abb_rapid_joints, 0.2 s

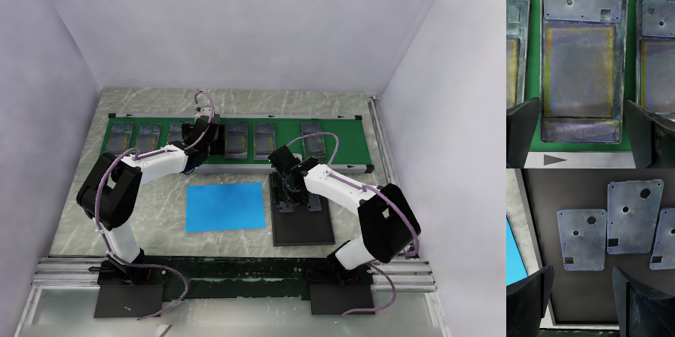R joints 36 85 50 -42 9 33, 215 -160 46, 27 0 -96, 2 -100 0, 60. L joints -33 103 63 -1 -26 -19, 417 114 84, 80 1 -60, 0 -100 -2, 80. Camera -181 -15 962, 49 -3 -87, -1 -100 3
T_ROB_R: MoveAbsJ [35.7,85.2,50.3,-42.0,9.1,33.5], vmax, fine, tool0;
T_ROB_R: g_MoveTo 59.9;
T_ROB_L: MoveAbsJ [-32.6,103.0,62.5,-1.0,-26.5,-19.0], vmax, fine, tool0;
T_ROB_L: g_MoveTo 80.2;

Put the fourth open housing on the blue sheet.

T_ROB_R: MoveAbsJ [35.7,85.2,50.3,-42.0,9.0,33.5], vmax, fine, tool0;
T_ROB_R: g_MoveTo 60.5;
T_ROB_L: MoveAbsJ [-32.7,103.2,62.8,-1.5,-26.0,-19.2], vmax, fine, tool0;
T_ROB_L: g_MoveTo 61.7;
